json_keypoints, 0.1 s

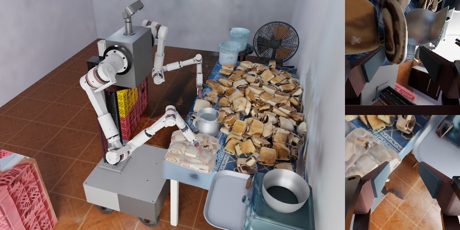R 561 -303 272, 38 32 -87, 64 -77 0, 50. L 395 404 132, 25 -78 -57, 18 -54 82, 60. Base. Head 0 52. Camera 824 -1519 1324, -26 78 -56, 95 32 0
{"right": {"points": [515.3, -341.6, 376.0, 538.8, -276.0, 272.3, 583.6, -329.5, 272.1]}, "left": {"points": [365.2, 498.3, 200.4, 402.1, 382.8, 164.3, 387.6, 426.1, 99.0]}, "base": [0.0, 0.0, 0.000], "head": [0.000, 0.909]}

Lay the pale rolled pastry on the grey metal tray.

{"right": {"points": [515.5, -341.2, 376.1, 538.7, -275.3, 272.3, 584.1, -329.6, 272.1]}, "left": {"points": [368.3, 502.3, 237.5, 405.3, 386.8, 201.4, 390.4, 430.3, 135.8]}, "base": [0.0, 0.0, 0.001], "head": [0.000, 0.906]}
